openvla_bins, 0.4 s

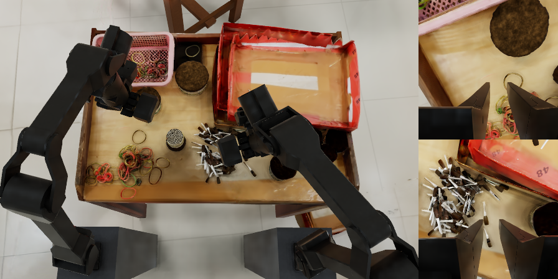R 103 6 805, -13 3 99, 95 -30 13, 16. L -213 -76 844, -1 26 96, 95 32 -7, 18. Camera 882, 2 -30 -95

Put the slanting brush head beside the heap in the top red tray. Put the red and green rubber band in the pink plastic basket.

125 145 153 136 122 112 51 132 157 139 123 126 128 53
